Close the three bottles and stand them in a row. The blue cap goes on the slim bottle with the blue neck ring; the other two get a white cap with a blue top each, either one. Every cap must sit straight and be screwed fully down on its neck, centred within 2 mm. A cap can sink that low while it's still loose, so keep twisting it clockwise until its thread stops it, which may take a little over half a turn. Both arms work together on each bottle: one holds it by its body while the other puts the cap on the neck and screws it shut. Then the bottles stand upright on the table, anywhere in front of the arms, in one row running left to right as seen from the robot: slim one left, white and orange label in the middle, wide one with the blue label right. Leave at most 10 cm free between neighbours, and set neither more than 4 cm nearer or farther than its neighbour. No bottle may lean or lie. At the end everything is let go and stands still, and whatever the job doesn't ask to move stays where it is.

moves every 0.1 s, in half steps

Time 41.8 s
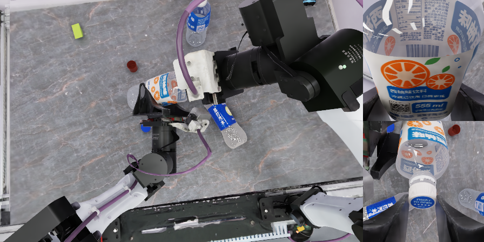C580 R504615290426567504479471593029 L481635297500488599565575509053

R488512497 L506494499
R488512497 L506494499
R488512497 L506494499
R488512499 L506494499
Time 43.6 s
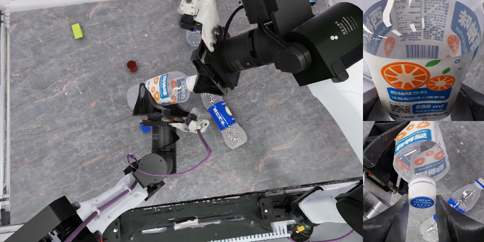C580 R503615291426567503534533588029 L481635297500488599565575509053

R494508499410574504490 L504496500
R496506500410574506490 L504496502
R502500502414572506504 L502498502
R506496501416570506500
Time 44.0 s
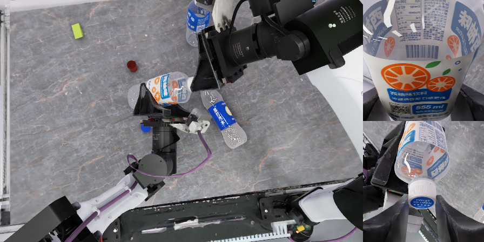C580 R503615291426567502559563551029 L481634297501487599566575509053

R506498503428560504490
R504502504438552504490 L498504502
R503506506448546503490 L496506502496496502490
R503506506452542502504 L494508503496496502490
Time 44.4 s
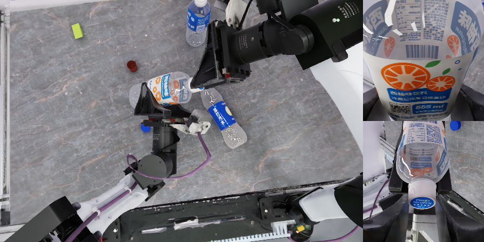C580 R504614291426567501567573513029 L482634297503486599567574509053

R503506506456540502500 L494506501496496502490
R501502506458540504490 L494504501
R501502506458542504490 L494504501
R500500504458542504490 L494500501
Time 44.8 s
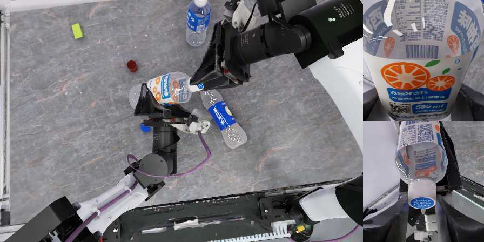C580 R504616292426567499566573484029 L482635297502487599566575508053

R502496502460542504504 L496498500
R504494502460542502500 L496496500
R504494502460542502490 L498496500
R504494502460542502490 L498496500
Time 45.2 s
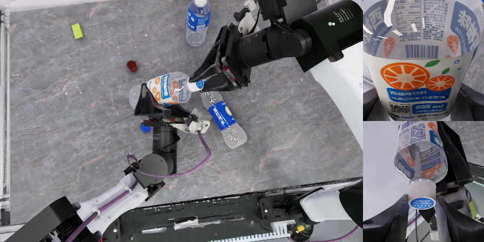C580 R504616292426567499561568459029 L482635297502488599566574508053

R504494502458544502490 L498496500
R504494502454548502490 L498496500
R506494499450550503490 L498496500
R506494499450550501490
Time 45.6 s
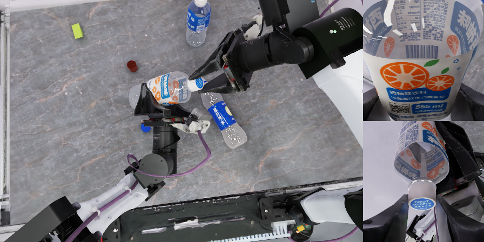C580 R504616292425567500552559438030 L482635297502487599566574508053

R506494499450548501490
R506494499448548501490
R506496499462538501490
R506496499474526500490
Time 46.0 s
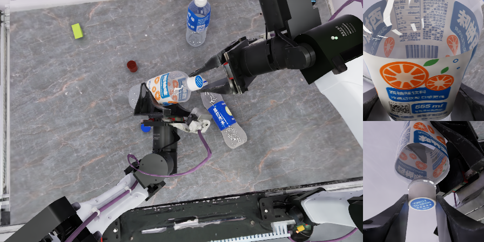C580 R504616292426567500540544420029 L481634297501487599566575509053

R506494499486518501490
R506496499490512501490
R506496499494510501490
R506496499494508501490
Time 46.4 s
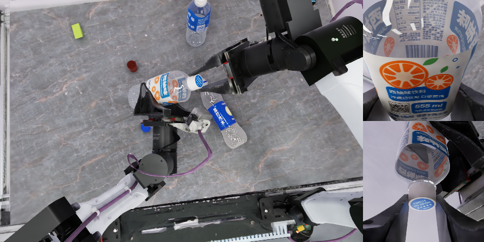C580 R504616293425567500537541417029 L481634297501487599566575509053

R506496499496508500490
R506496499498506500490
R506496499
R506498499 L500504500
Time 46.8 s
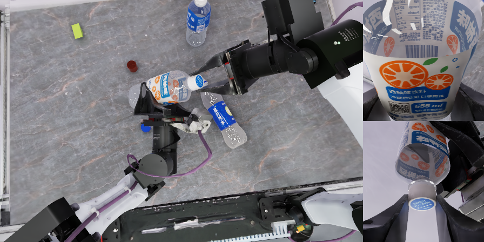C580 R505616292425566501534541415029 L482634297502487599566575509053

R504498502 L498506500
R504500502 L498506500
L498506500
L498506500
L498506500
R502500500500500498514 L498506500
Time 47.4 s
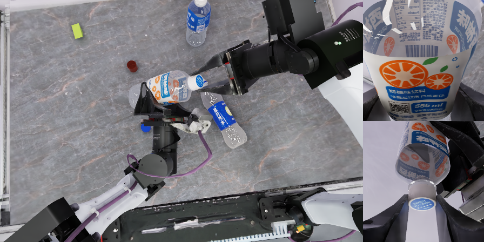C580 R505616292425566501534540415030 L482634297502487599566575509053

R502500500500500498513 L498506500
R502500500502498498511 L498506500
R502500500506496499500 L486510501496492500490
R500498502508496499500 L480510504496490500490
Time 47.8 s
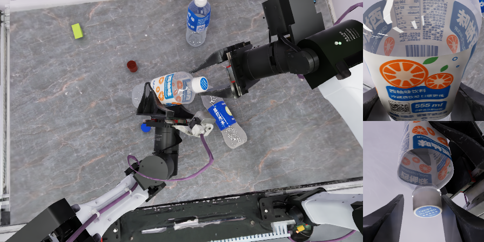C580 R505616292426567501532537413041 L484633297506485599566574507053

R500498502508496501500 L480512504496490500490
R500498502508496501500 L480512504496490500490
R508494497506494499500 L484512501496492500490
R515490493504492498500 L488510501496494500490
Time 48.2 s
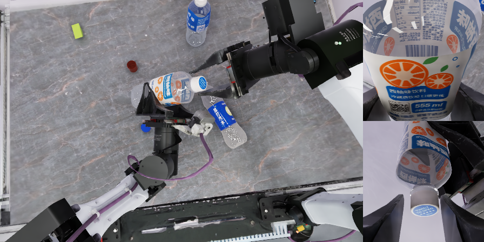C580 R505616292426567501534538414041 L483633296504486599566574508053

R532482493514488495500 L497514514496500496490
R546474498523484492500 L507520528497508490490
R560506501548470480540 L508534570493518472490
R568540498569458468540 L512552607490528459490
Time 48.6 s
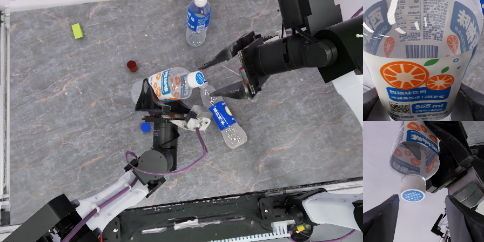C580 R511615293429570504543548423066 L482634302504486599572569507053

R567580488586438448533 L508572650484536437490
R567600484599424437506 L512586672479544420490
R563604488604410426500 L518590679474548412490
R560606493603400418500 L522588677472550408490
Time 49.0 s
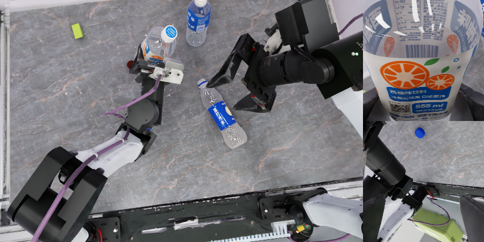C580 R521629289448584515577554466084 L478644330509488599592539496053

R554606495597392413500 L522584659477544420490
R554610497588390408500 L521582641480538432490
R548604496569404419500 L521588595484530453490
R542594494552420431500 L519590558487524469490
